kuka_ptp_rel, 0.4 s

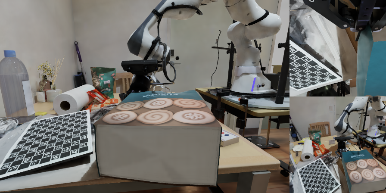R joints 18 48 -3 -100 107 132 39, 671 312 68, 34 80 -49, -92 40 2, 6. Camera 694 808 230, -14 -97 -21, -99 14 -1

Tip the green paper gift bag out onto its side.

PTP_REL {A1 -0.03, A2 -0.17, A3 0.09, A4 -0.12, A5 -0.16, A6 0.27, A7 0.01}
GRIP(0.1)
